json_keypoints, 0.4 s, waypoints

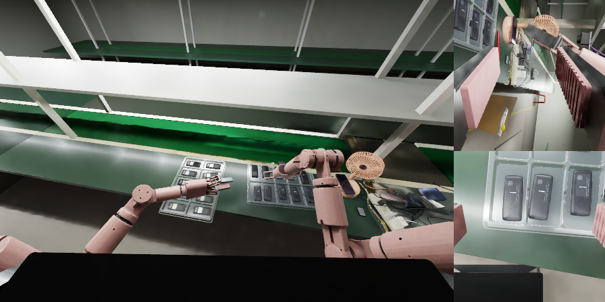R 511 -232 277, 41 1 -91, 0 -100 -1, 81. L 442 2 333, 35 -90 -25, 9 -23 97, 40. Base. Camera 63 -2 924, 70 2 -71, 2 -100 -1
{"right": {"points": [460.9, -232.9, 386.2, 510.5, -181.2, 277.4, 510.5, -282.6, 276.4]}, "left": {"points": [400.2, 110.8, 362.6, 444.8, -4.5, 362.0, 439.3, 9.1, 304.1]}, "base": [0.0, 0.0, 0.000]}

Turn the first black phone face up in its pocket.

{"right": {"points": [460.6, -233.3, 386.1, 510.6, -181.6, 277.4, 510.6, -283.0, 276.5]}, "left": {"points": [400.1, 111.3, 363.2, 444.8, -3.9, 362.6, 439.4, 9.6, 305.2]}, "base": [17.0, 5.2, 0.008]}
